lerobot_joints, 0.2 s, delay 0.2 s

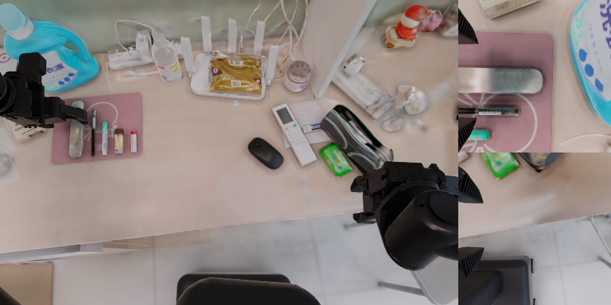R joints 76 -102 -75 -153 161 -76 -66, 286 -290 111, 0 0 -100, -100 5 0, 54. L joints 75 126 63 -57 123 68 18, 519 473 52, 17 3 -99, 12 -99 -1, 84. Camera 167 11 849, 32 1 -95, 1 -100 -1
{"right_j1.pos": 75.7, "right_j2.pos": -101.7, "right_j3.pos": -75.3, "right_j4.pos": -152.6, "right_j5.pos": 161.2, "right_j6.pos": -75.6, "right_j7.pos": -65.9, "right_grip.pos": 57, "left_j1.pos": 74.7, "left_j2.pos": 126.3, "left_j3.pos": 62.9, "left_j4.pos": -56.8, "left_j5.pos": 122.5, "left_j6.pos": 67.6, "left_j7.pos": 18.0, "left_grip.pos": 89}

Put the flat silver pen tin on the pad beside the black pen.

{"right_j1.pos": 75.7, "right_j2.pos": -101.7, "right_j3.pos": -75.3, "right_j4.pos": -152.6, "right_j5.pos": 161.2, "right_j6.pos": -75.6, "right_j7.pos": -65.9, "right_grip.pos": 57, "left_j1.pos": 73.6, "left_j2.pos": 126.4, "left_j3.pos": 63.1, "left_j4.pos": -56.4, "left_j5.pos": 122.9, "left_j6.pos": 69.0, "left_j7.pos": 18.5, "left_grip.pos": 100}
